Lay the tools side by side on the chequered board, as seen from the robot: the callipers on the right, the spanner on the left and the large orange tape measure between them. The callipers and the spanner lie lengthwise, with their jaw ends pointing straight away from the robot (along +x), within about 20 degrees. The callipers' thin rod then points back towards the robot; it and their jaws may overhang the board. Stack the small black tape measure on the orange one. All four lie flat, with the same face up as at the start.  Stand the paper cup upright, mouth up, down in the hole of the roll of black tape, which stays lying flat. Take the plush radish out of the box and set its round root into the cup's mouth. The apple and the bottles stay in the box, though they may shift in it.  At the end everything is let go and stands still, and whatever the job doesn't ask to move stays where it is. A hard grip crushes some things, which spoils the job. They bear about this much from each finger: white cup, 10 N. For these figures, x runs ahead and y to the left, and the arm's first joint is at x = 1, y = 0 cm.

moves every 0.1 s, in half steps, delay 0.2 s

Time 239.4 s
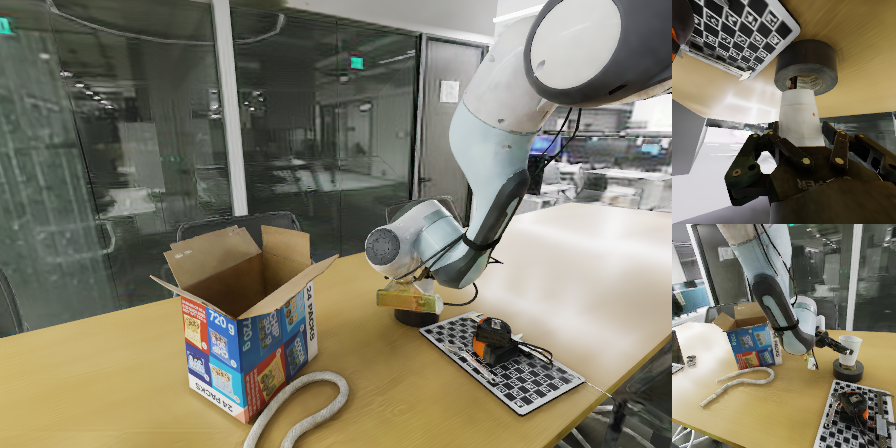C517 R556603456540554574410510541078e573486337

R501508502
R501508502
R501506502
R500504500
hold
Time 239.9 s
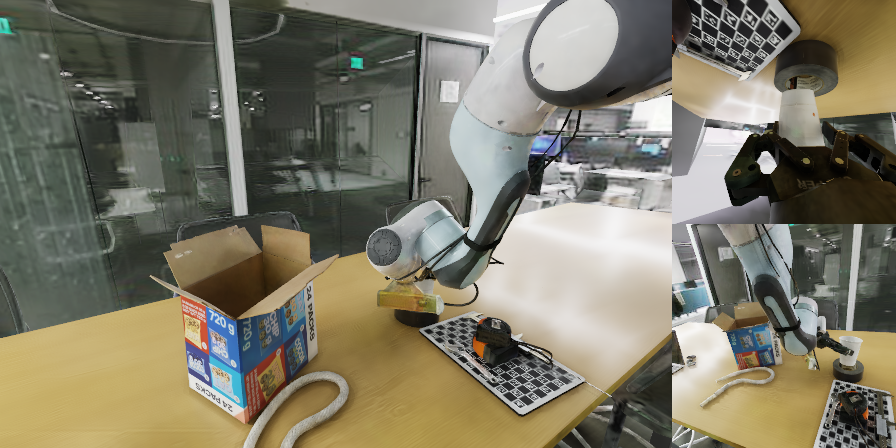C517 R557604457539554574409510541078e573486338

hold
hold
hold
hold
hold
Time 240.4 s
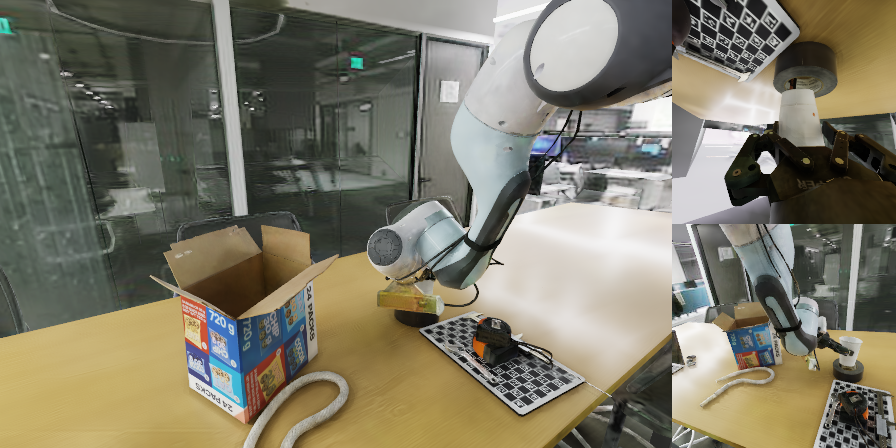C517 R556604456539555574409509540078e573487338

hold
R498504504
R496508508503500498500
R494514512
R492518513
R494518515
R495516514
R495514514
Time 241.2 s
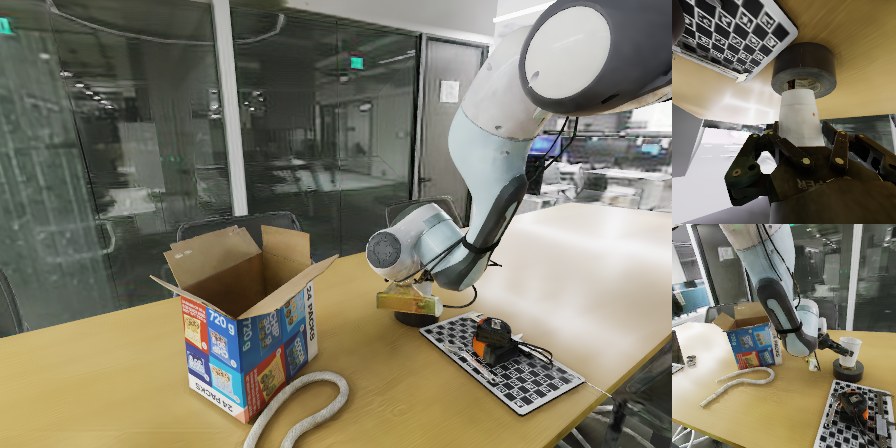C517 R556606458538554575409510540078e572488339

R497512512
R497512512
R497512512
R497514512
R498514511
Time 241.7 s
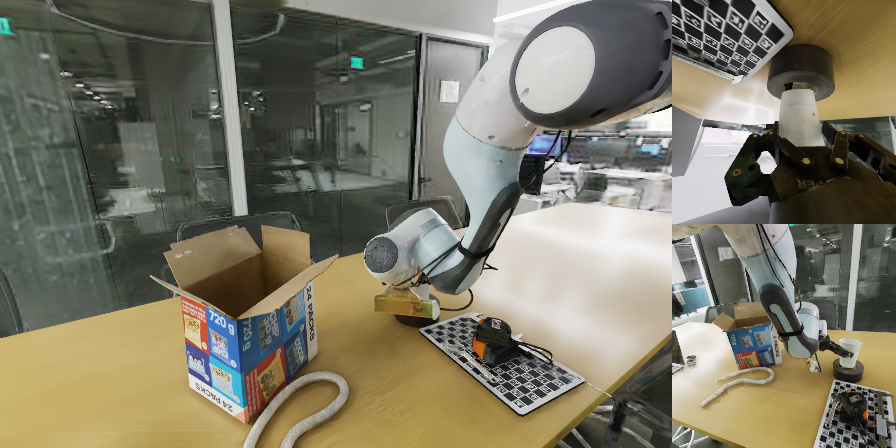C517 R555609459538554575409510540078e572491341

R498514511
R498516511504502499500
R499516506508502501500
R500516500511502502500
R504514495514502502500
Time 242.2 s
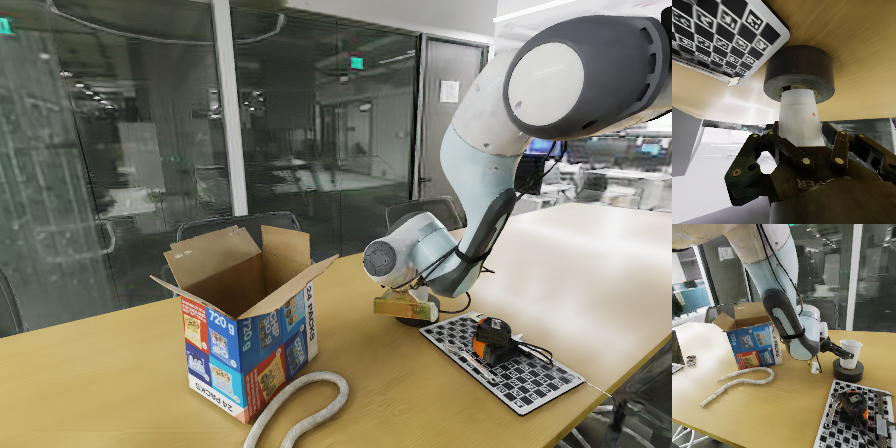C517 R554611461538553575409509540078e571494342

R504512492517502502500
R503514488518502501500
R502518486518502501500
R502520483518502501500
R502522483518502501500
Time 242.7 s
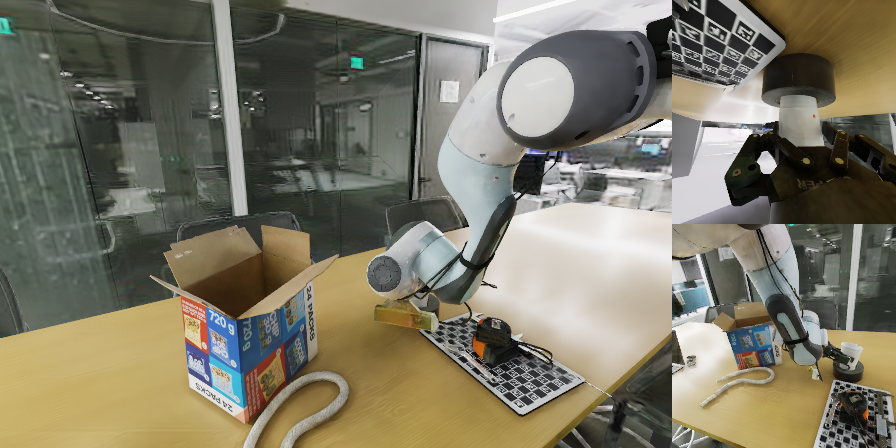C517 R555615461537549579409503540078e569496343

R504522485520502500500
R504520485520502500500
R503512488514502499500
R501502492510500497500e489506496
R504492495508500497500
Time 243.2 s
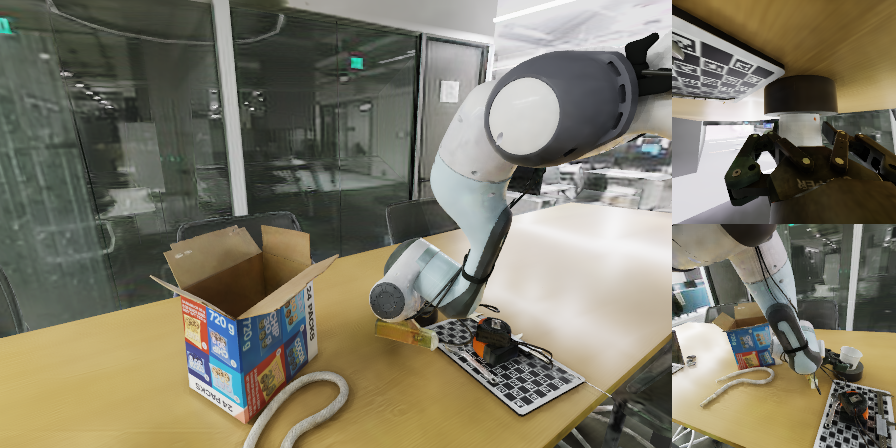C517 R555621459536543583409498541078e567500344

R503486498508500497500
R505488496506502498500
R504488495
R502490493
R502494493
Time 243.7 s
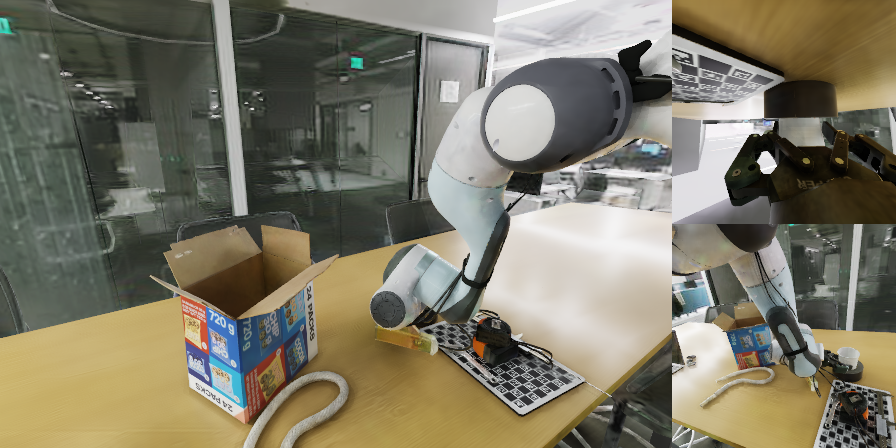C517 R555621459536541584409497541078e566501344

R502494493
R502496493
R502496496
R503494498
R503494498
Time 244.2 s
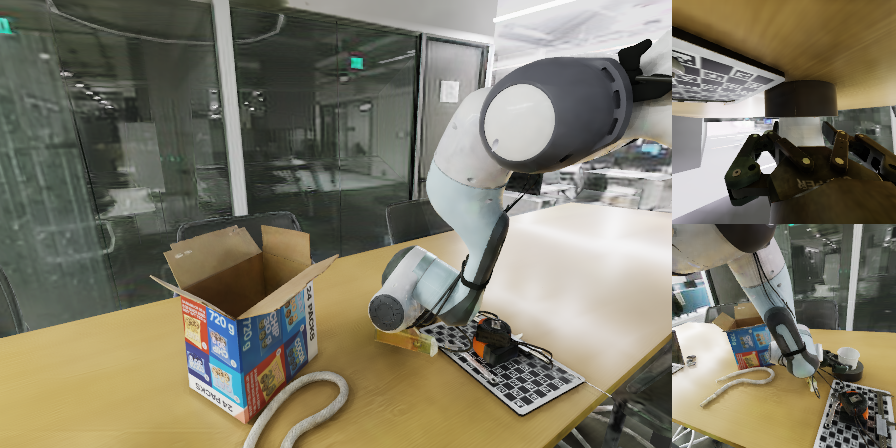C517 R555621458537540584409497541078e566501343

R502494499
R502496499
hold
hold
hold
hold
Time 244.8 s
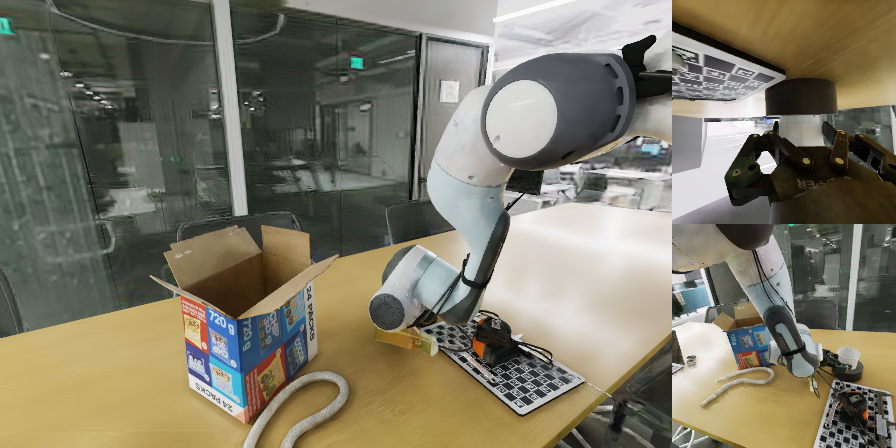C517 R555620458537540584409497541078e566500343

hold
R501502502499500498510
R501502502499500498510
R500502500499500498508
hold
R496502501
R496502501
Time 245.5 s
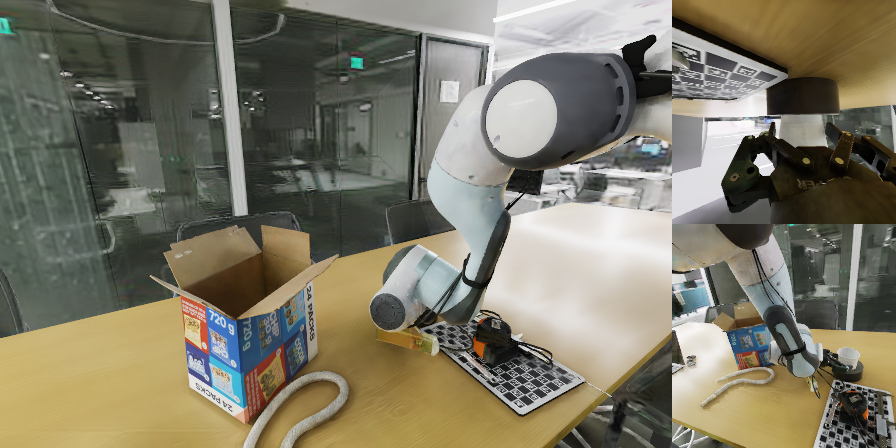C517 R556620458537539584409497541088e566500343

hold
hold
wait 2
R488482474
R475464446
R460438427496496501500
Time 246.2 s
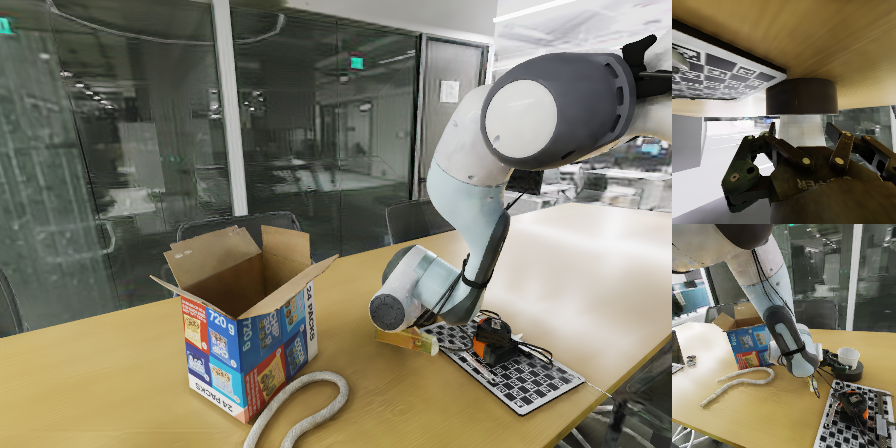C517 R555620458537539584409498541088e565498342

R452416416493494500500
R442392429486484501500
R434376442477476500500
R428368457468468501500e575388444
R426364465466464501500e582398446
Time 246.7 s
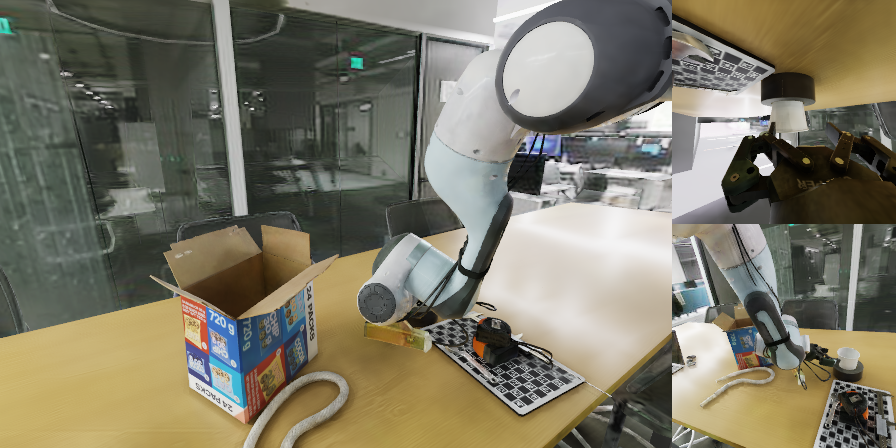C517 R545610449532543584407499536088e566490336

R426364471464462502500
R425368474464462502500
R422372476463462500500
R419376476463460500500
R415382476464458499500
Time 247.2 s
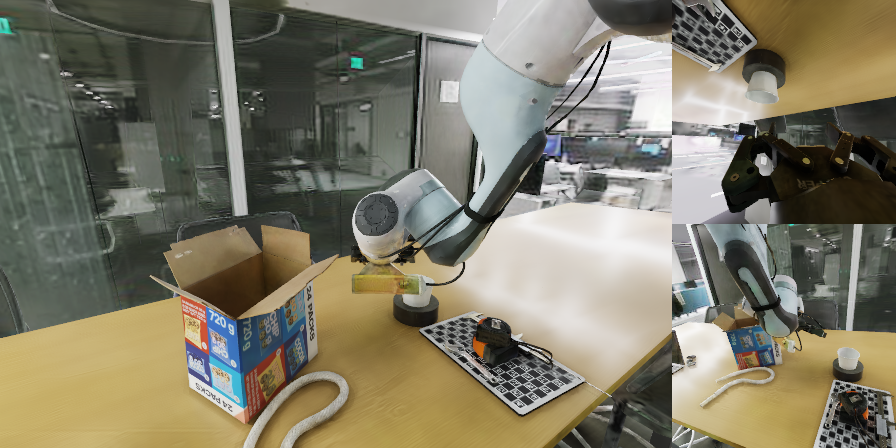C517 R527583444511563577401504512088e578473326

R413386480467456500500
R413398480469456498500
R410410480470456497500
R409424476472454496500
R412436473472454493500
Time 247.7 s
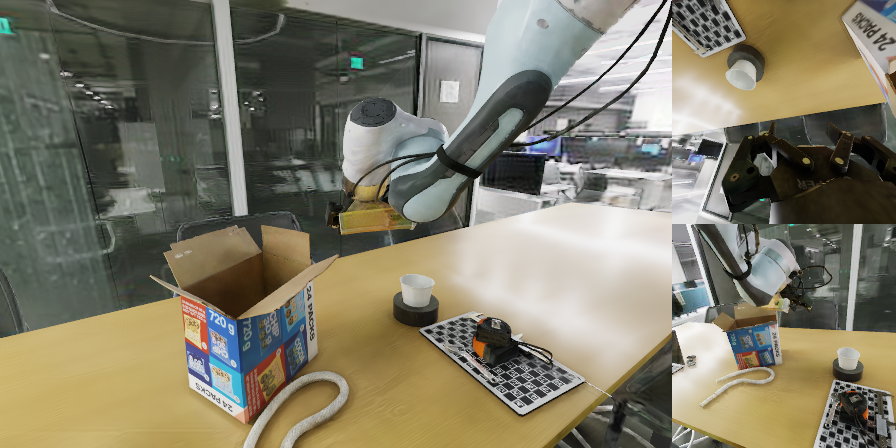C517 R509562438493579561401503484088e585467320

R417452470474456489500
R422462469476456488500
R441478482483468490500
R440488483483468490500
R434498482483466490500
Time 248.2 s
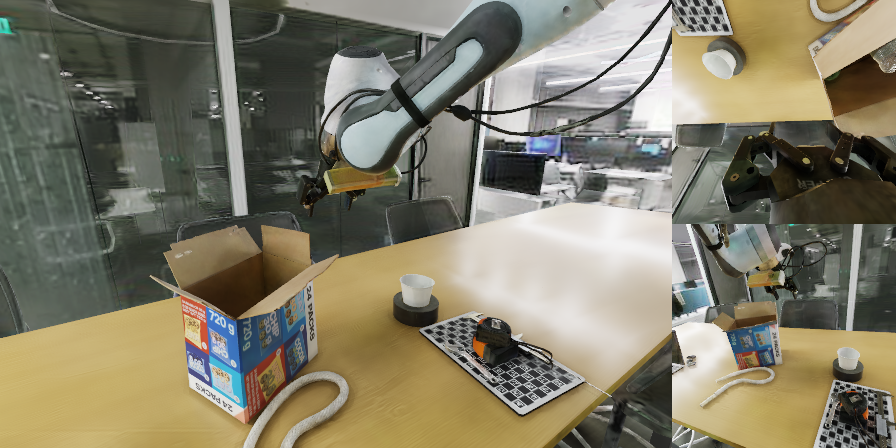C517 R493551430481587545410504456088e585466320

R447502490484474492500
R439504486484470492500
R434506479483466490500
R448506487485474494500
R440506483482472493500
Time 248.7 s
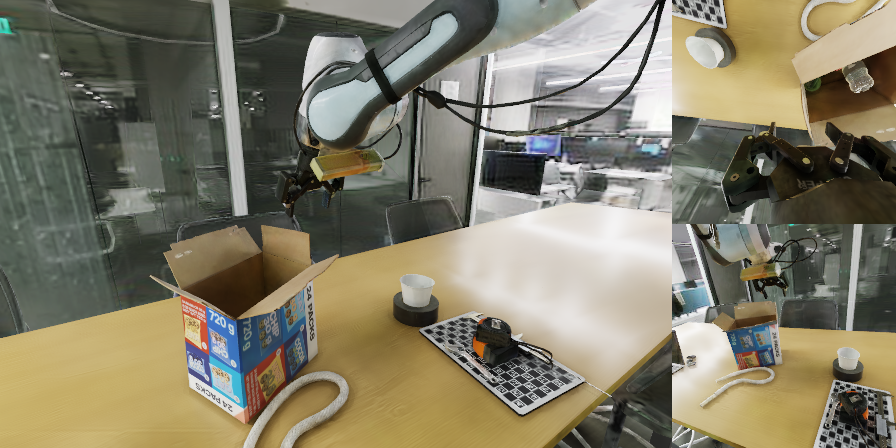C517 R483550424479591535421505439088e583469323

R436508478481468492500
R445508486485474494500
R437516482484474492500
R432526479483474490500
R430528477483474490500
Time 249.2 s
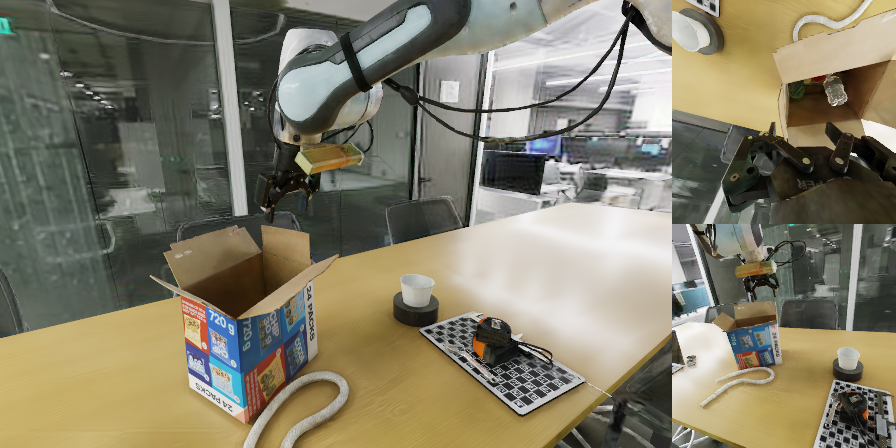C517 R473551417479595523435504424088e579473327

R427542480484478489500
R431554484484484489500
R437560490486488488500
R451552502489492488500e432580526
R460550510493498490500e436576521
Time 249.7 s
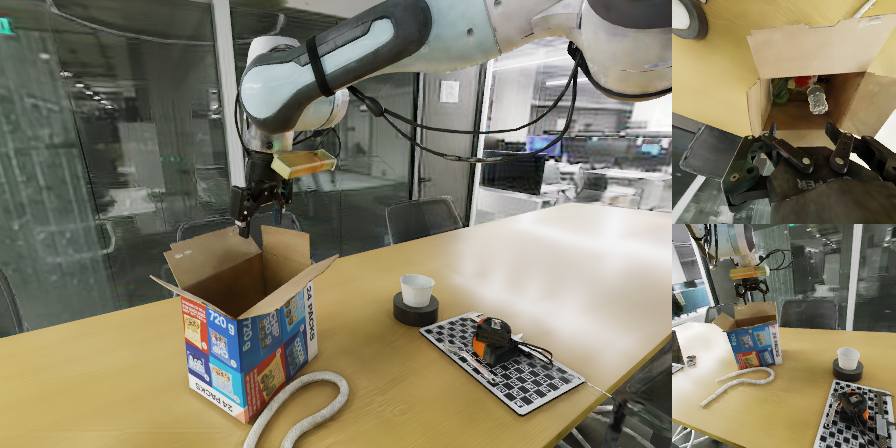C517 R461557408483598511448501414088e571482332

R469544516496502491500
R475540514496504491500
R482536516496504491500
R486532518498504491500
R490528520500504493500
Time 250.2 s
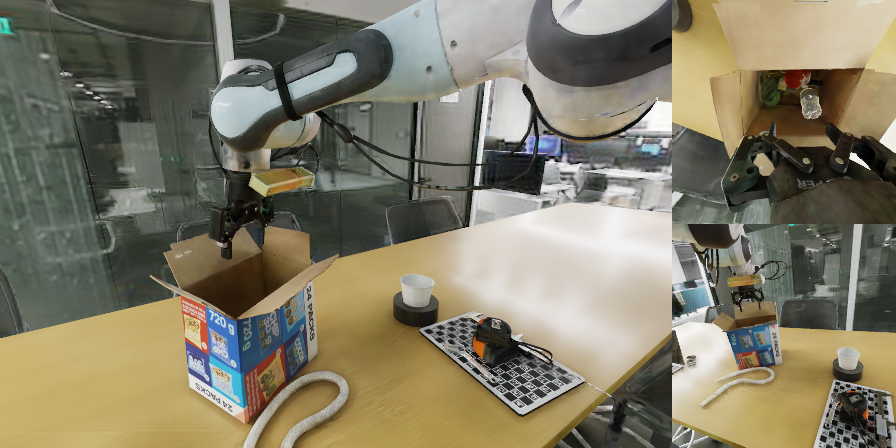C517 R453566404488599505452499412088e562492334

R494524522501504494500
R497522520501506494500
R498520521500506493500
R500520520501506492500
R500518520502506493500
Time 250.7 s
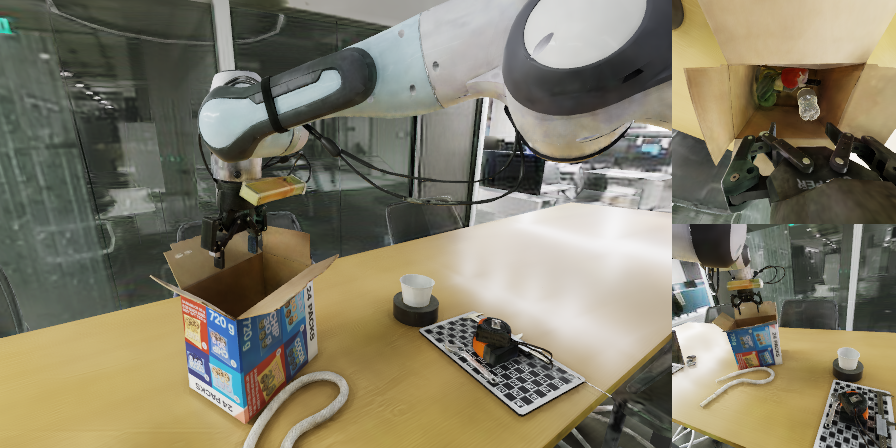C517 R450570403490599503452498412088e558496335

R501514522504506495500
R507510522502506496500
R509508526502506496500
R511506524502506496500
R511506524502506496500
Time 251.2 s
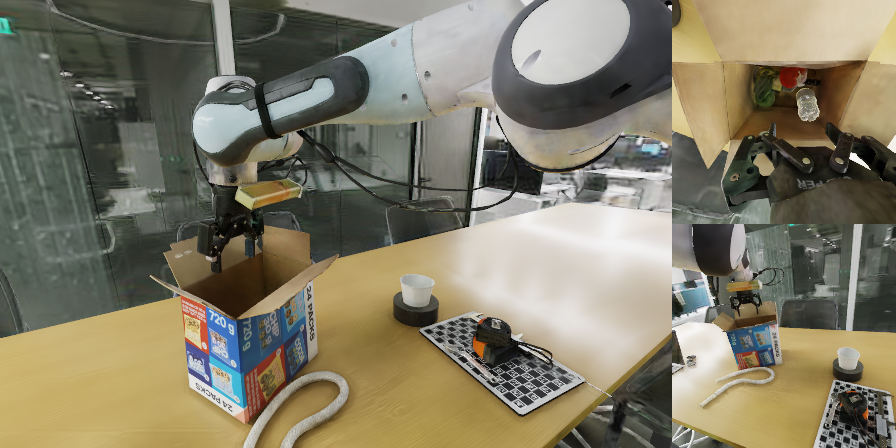C517 R449572402490599503453498412088e556499335

R509506518502506496500
R504506512
R499504506
hold
hold
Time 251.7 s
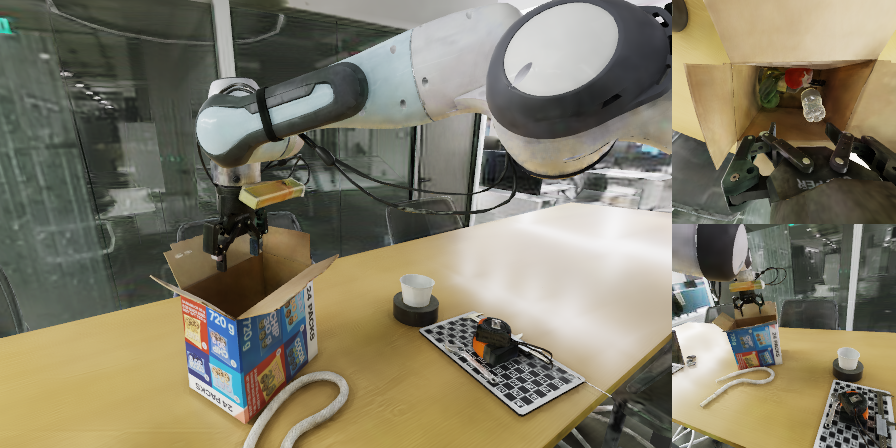C517 R450573406492600504451500413088e556501336

hold
hold
hold
hold
hold
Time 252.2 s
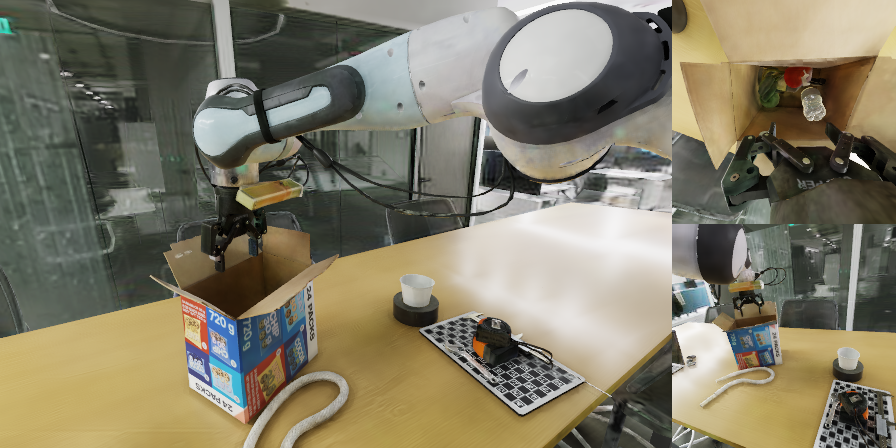C517 R450572406492600504450500413088e555502335

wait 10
R512520489495500494500
R517540480493500488500
R527570470488500481500
R530596460486500475500
R528610461485500474500
R524612465486500475500
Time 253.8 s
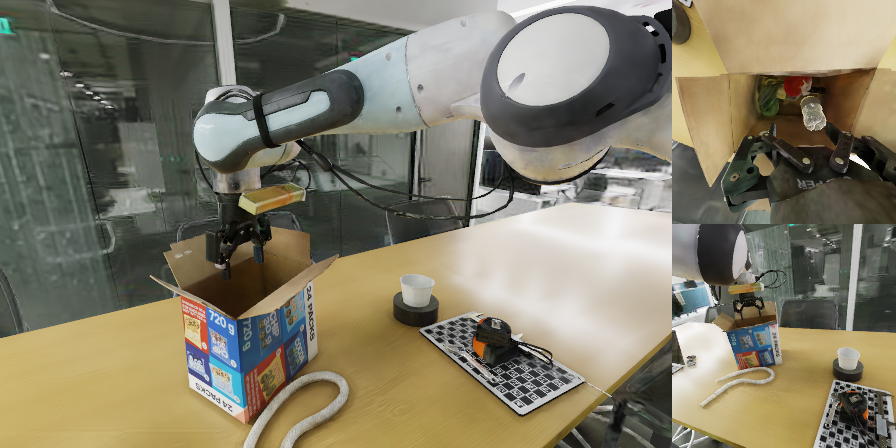C517 R455579402501600499450500413088e554504336

R518606477487500480500
R512600486490502483500
R508588494494502489500
R502582499495502494500
R499570498
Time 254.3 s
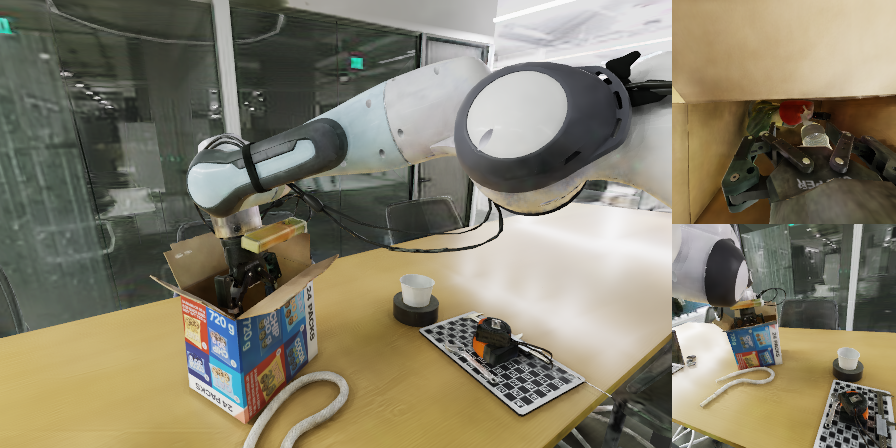C517 R461597395516598491450500413088e550512336

R496562501
R494552502
R490546503
R488534504
R488524504
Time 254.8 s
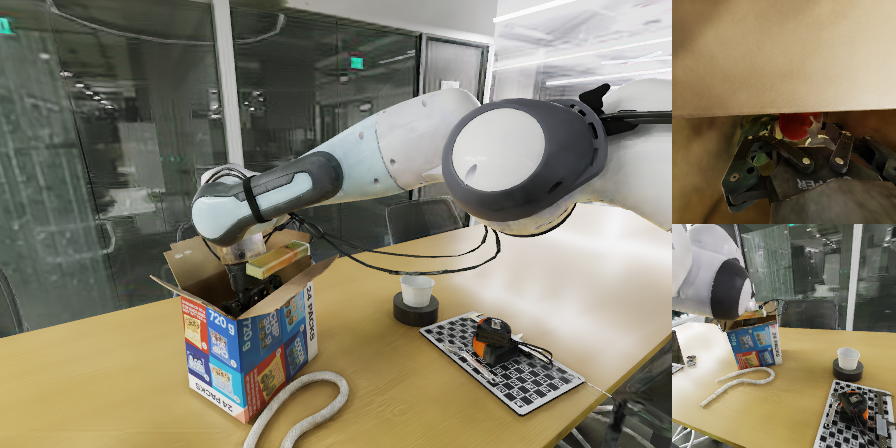C517 R464609394520597488450499413088e549518337

R486514505
R486510505
R486510505
R486510505
R491510504
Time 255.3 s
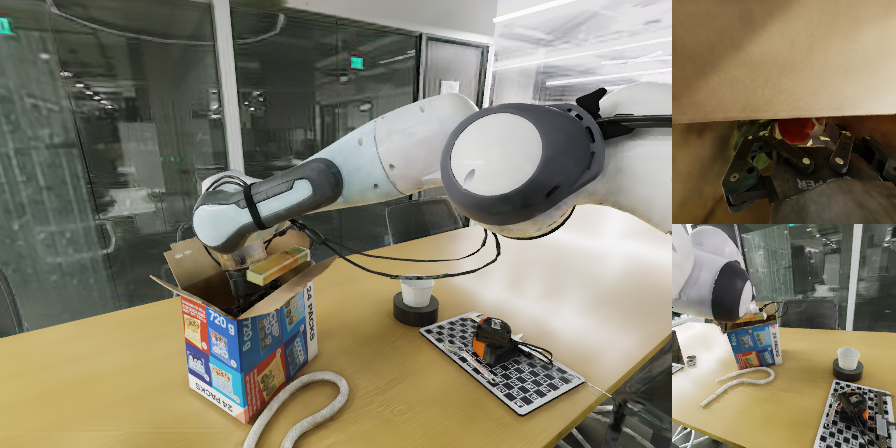C517 R464611394519597488450500413088e549519337

R494510502
R497506500
R498504501
hold
hold
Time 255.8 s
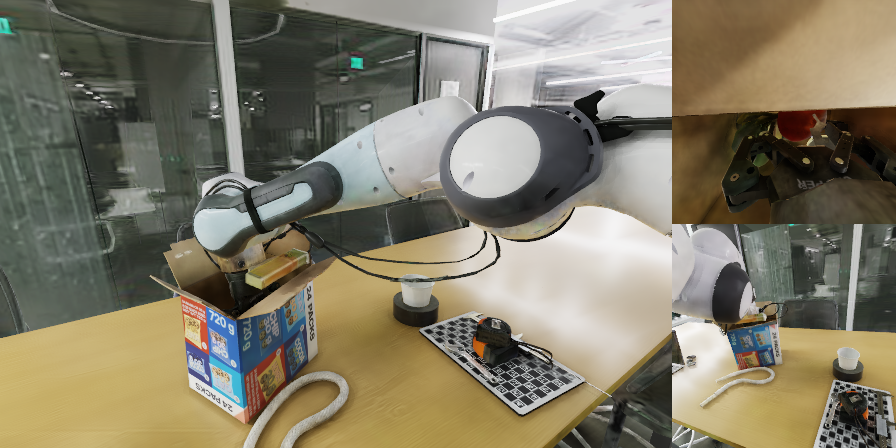C517 R462612395518598489450500414088e548520337

hold
R500498500500500500460
R500498500500500500460
R500498500500500500460
R500498500500500500460
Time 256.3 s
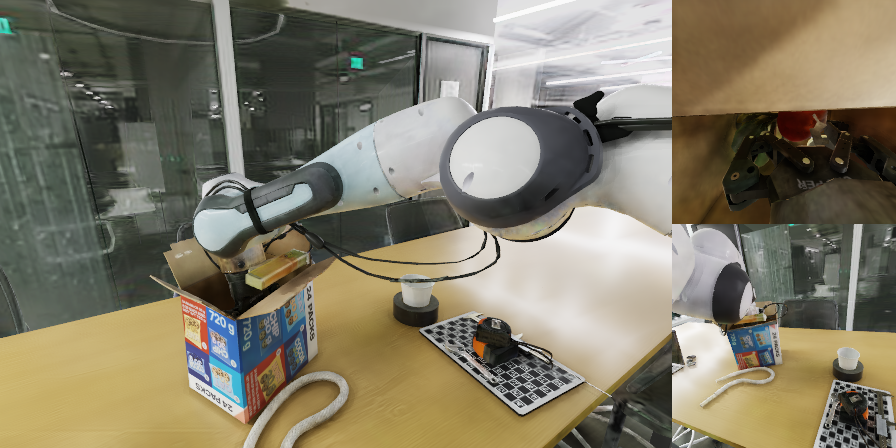C517 R462612395518598489450500414081e548520337

R500498500500500500460
R500498500500500500460
R500498500500500500460
R500498500500500500460
hold
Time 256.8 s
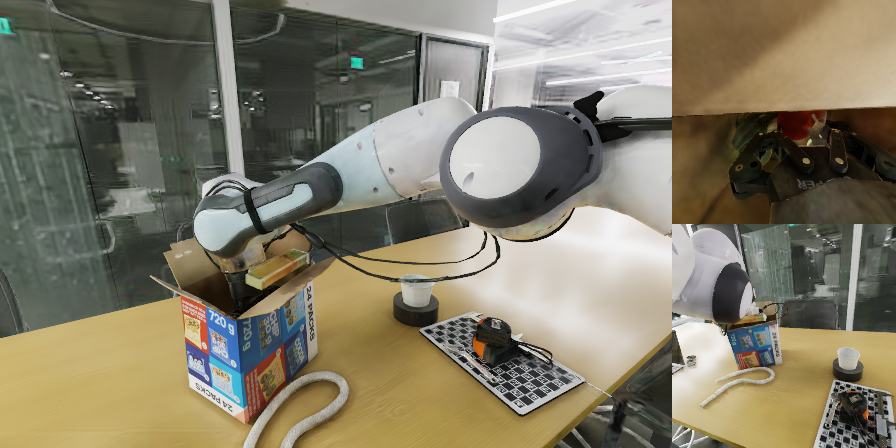C517 R462612395518598489450500414066e549519337

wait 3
R497474502501500502490
R492448503504500505490
R488410504506500508490
R487382502506498511490
R491364502507498512490
R498360497508498514490
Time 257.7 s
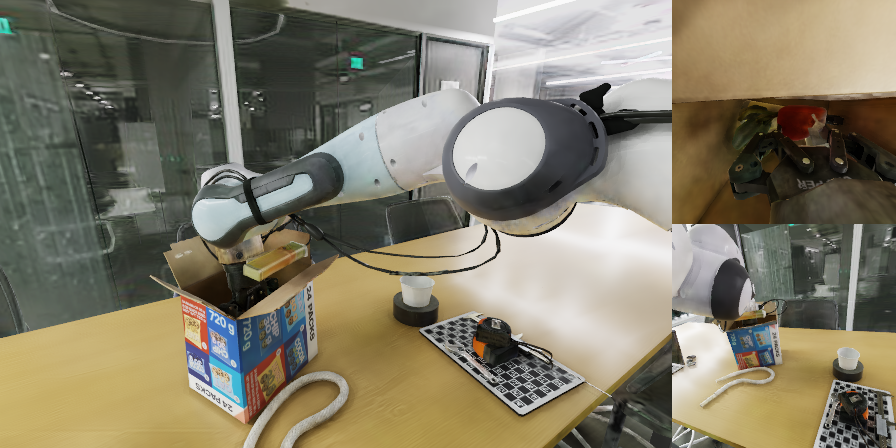C517 R459604397514599492450500414066e550515337

R505350494510500517490
R512344489512500519490
R518334484512500523490
R524328482514500525490
R535328486514500525490
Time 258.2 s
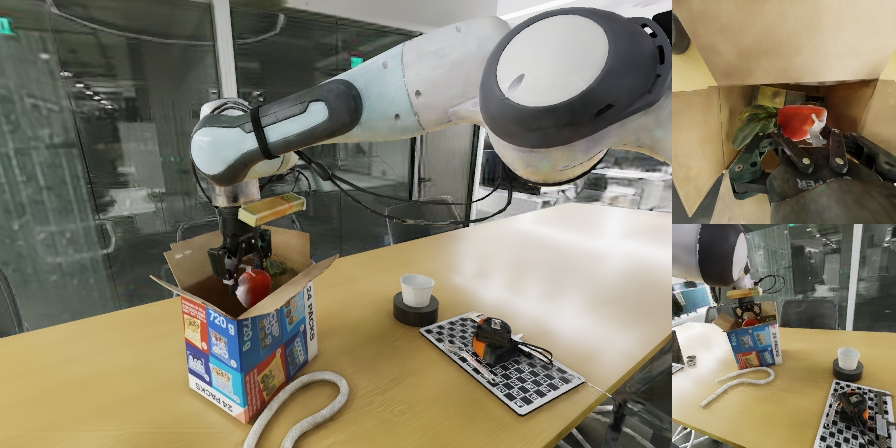C517 R455575400500600501450501413066e557498334

R542330493514502525490
R570370530510504520490
R592408566506506515490
R612460599503508508490e558460494
R616498621499506506490e542486513
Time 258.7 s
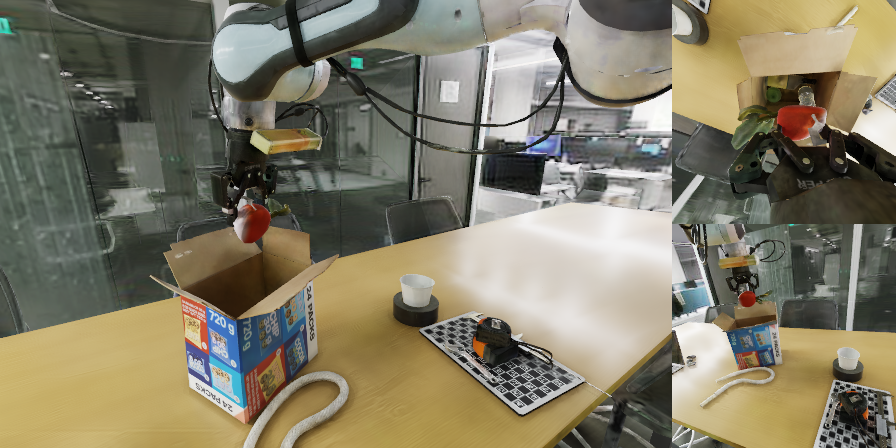C517 R461543405485598511447501415066e570481330

R613518628500506503490
R607522630498506501490
R607526622497506502490
R605532616494506502490
R611550602493504500490
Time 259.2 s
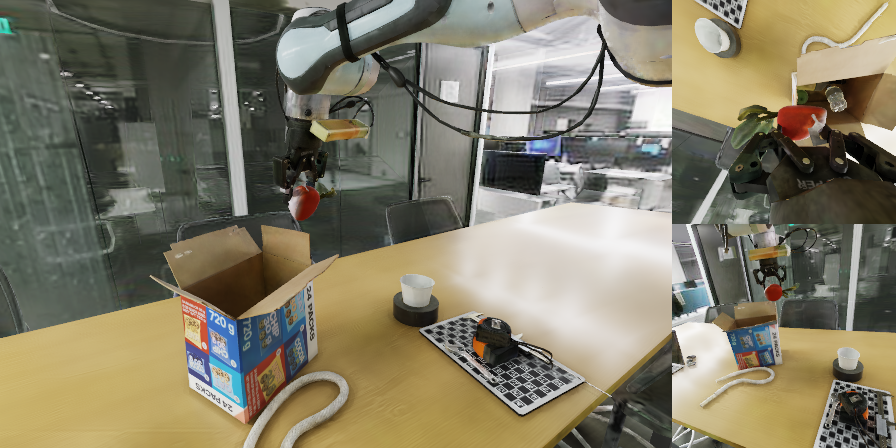C517 R482543427486598514440503420066e577479333

R617564590490504500490
R622580569489502498490
R625588554488502497490
R627596542489500496490
R629598536489500496490
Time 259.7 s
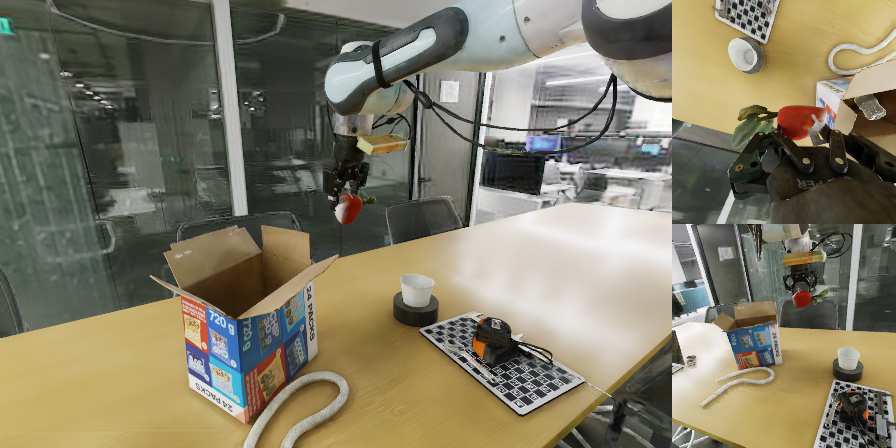C517 R507554446490599511434502425066e584483340

R631598534489502496490
R632598533488502494490
R631598534489502496490
R630600537489502496490
R610602533492500496490
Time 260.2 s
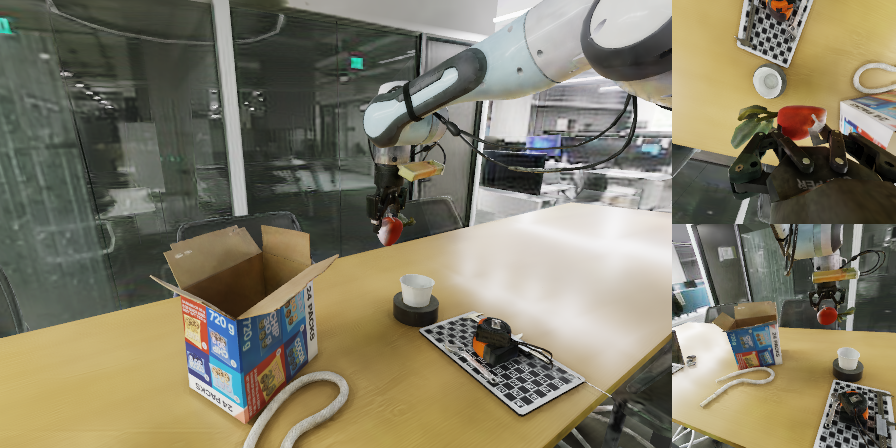C517 R534572454497600505430501428066e591486345

R589602528493498498490
R553602520
R528604514
R509594508
R502586506500494500490
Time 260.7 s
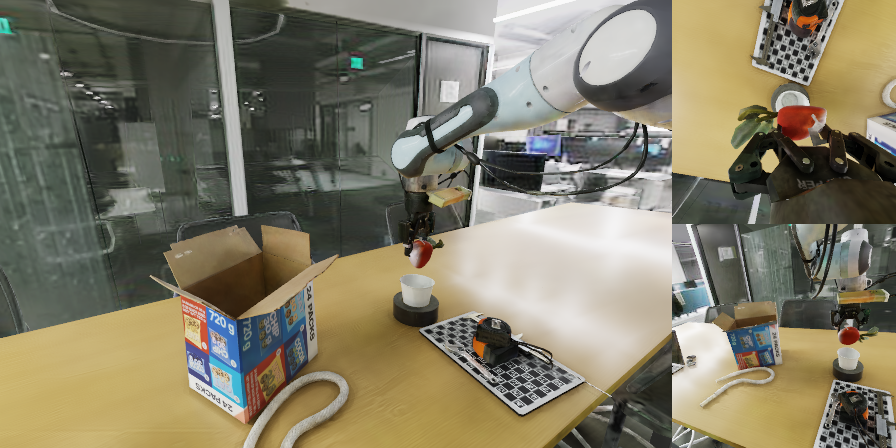C517 R555592459500600500428500431066e596493351

R501566504
R501550504
R501540504
R501534504
R501524504
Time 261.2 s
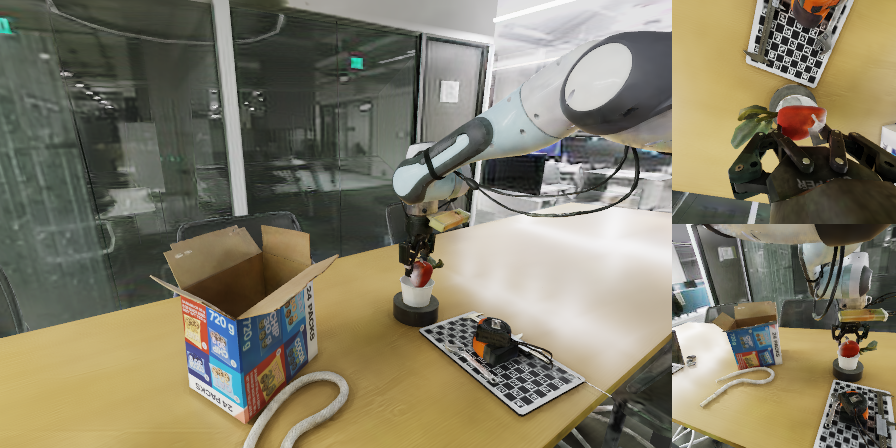C517 R555604459500600499428499431066e596498354

R501518504
R501512504
R501508504
R501508504
R501508504
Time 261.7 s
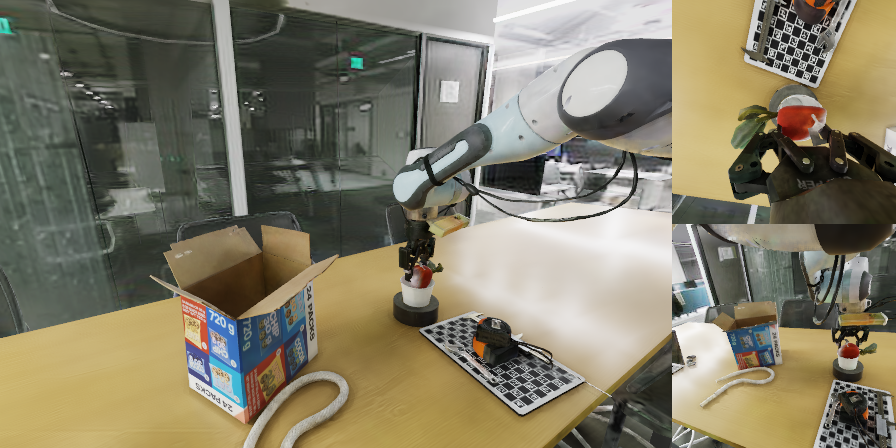C517 R555607459500600499428499431066e596500354

R500508503
R500506503
R498504501
hold
hold
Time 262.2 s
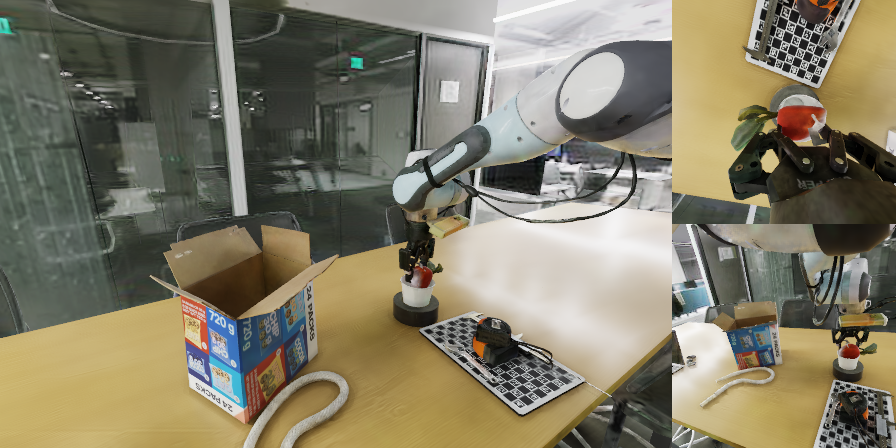C517 R555608460500600500429500430066e595500354

hold
hold
R498500501500500500522
R498500501500500500522
R498500501500500500522
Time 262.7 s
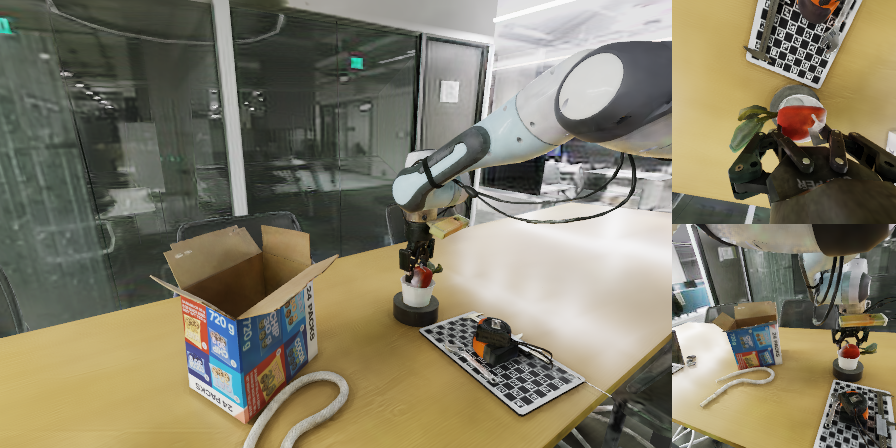C517 R555608460501600500430500429066e595500354

R498498501500500500516
R498498501500500500507
hold
hold
hold
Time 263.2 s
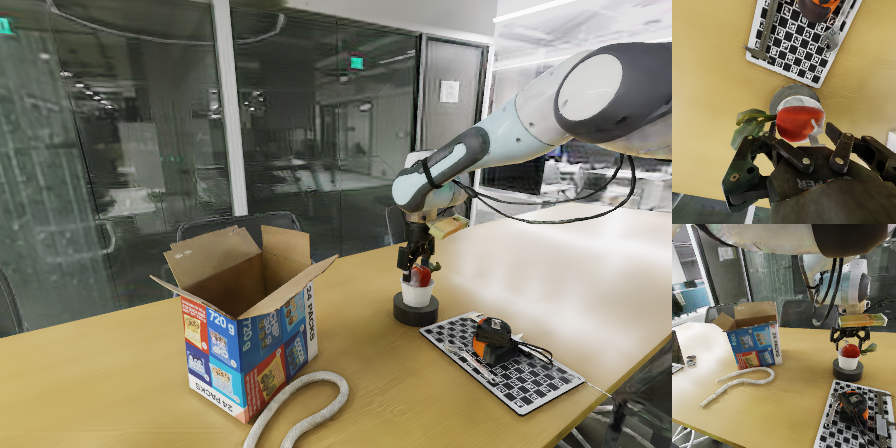C517 R555608460500600500430500429088e595500354

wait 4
R502478499
R502458499
R502420496
R503388488
R509362468
R514350452
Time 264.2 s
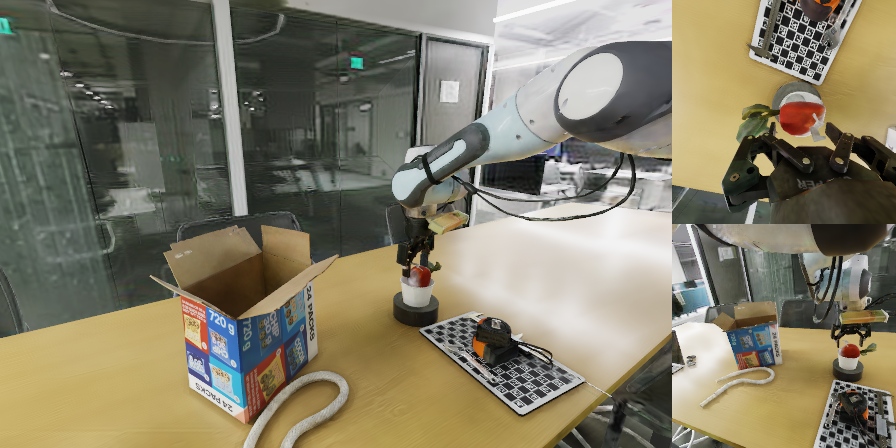C517 R555604462500600501429501429088e595499354

R518372444
R523402438
R522444443
R518476451
R514494459
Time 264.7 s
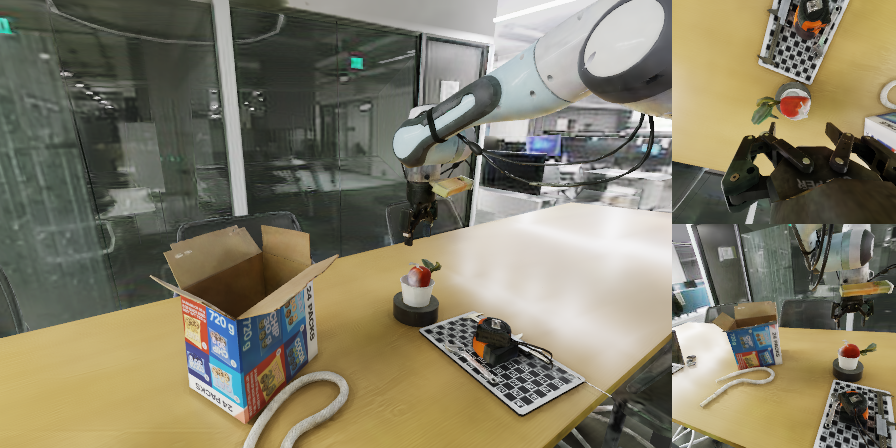C517 R555580459500600502429502429088e596488348

R511500464
R508498471
R507498480
R503498488
R499500496
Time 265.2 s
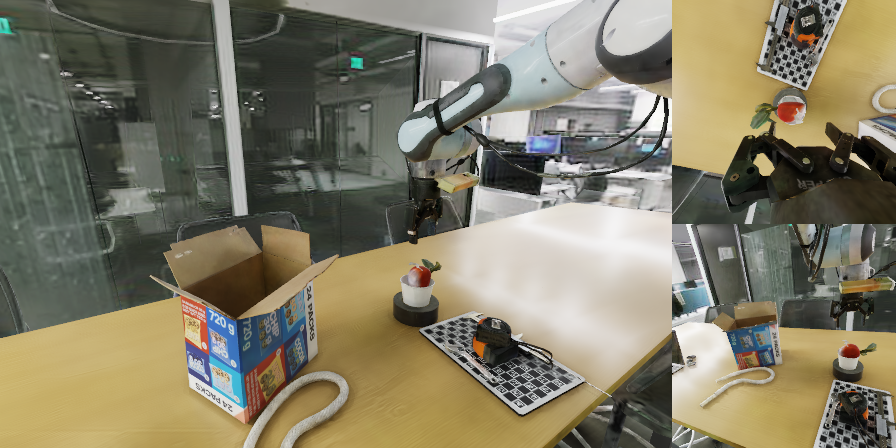C517 R557579455500600500429500429088e598485345

hold
R498502504
R499502506
R498502507
R498502507
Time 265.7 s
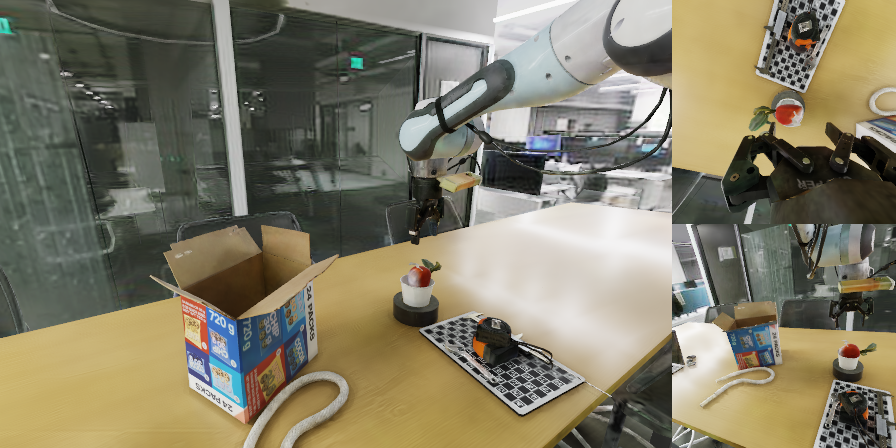C517 R557579454501600500430500429088e598483344

R498502507
R498502507
R498502507
R498502507
R498502507
R498502507
R498502507
R499502506
R499502506
R498502504
R500502503
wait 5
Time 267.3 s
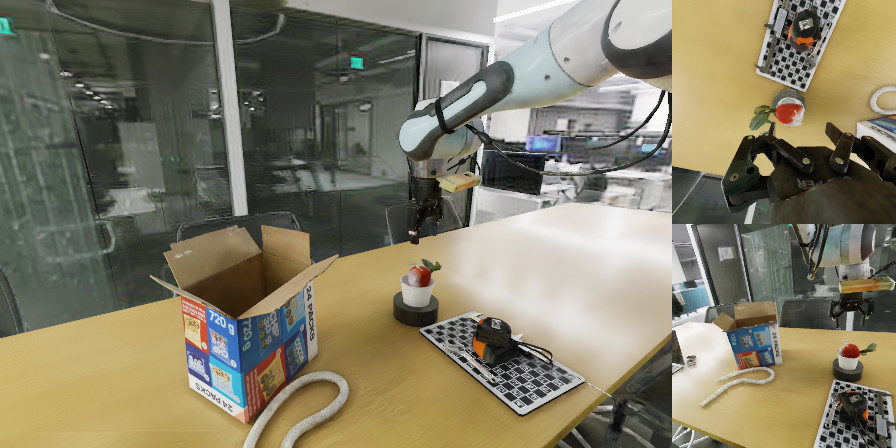C517 R557579454500600500430500429088e598484344

hold
hold
hold
hold
hold
